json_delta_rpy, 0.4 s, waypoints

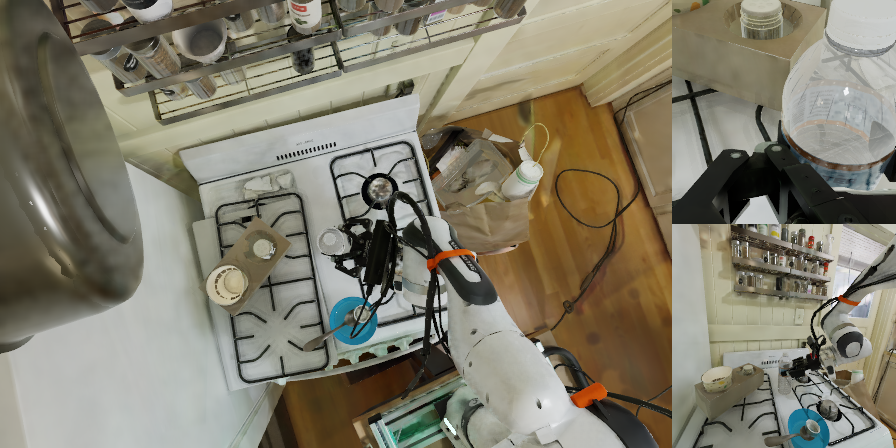R 553 156 142, 56 72 -42, 79 -62 -1, 55. Camera 474 177 1232, 10 -5 -99, -42 -91 0

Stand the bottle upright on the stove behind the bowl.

{"arm": {"position": {"x": 1.3, "y": -0.5, "z": -0.1}, "rotation": {"roll": 0.0, "pitch": -0.3, "yaw": 0.0}, "grip": 1.00}}
